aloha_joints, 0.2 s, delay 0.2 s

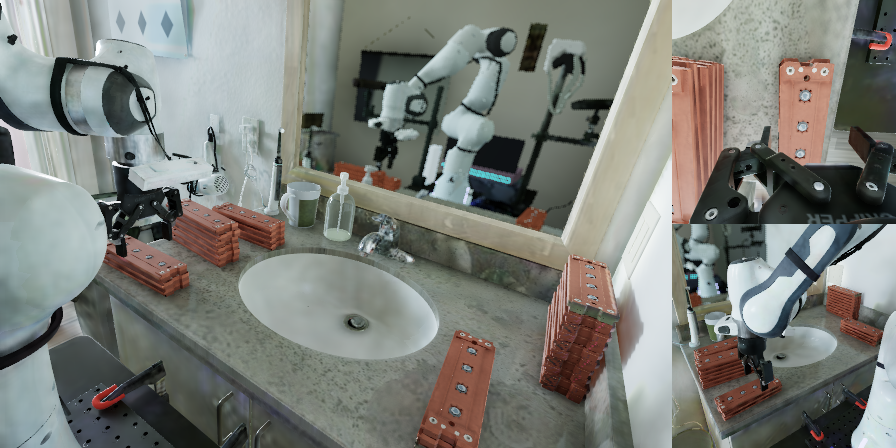R joints 31 -18 5 -160 3 142 -60, 296 216 68, -1 -1 -100, -100 -5 1, 88. Camera -44 -374 401, 81 45 -38, 52 -85 11
[0.550, -0.307, 0.090, -2.799, 0.047, 2.479, -1.039, 1.00]

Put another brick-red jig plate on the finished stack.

[0.555, -0.184, 0.120, -2.775, 0.038, 2.589, -0.979, 1.00]
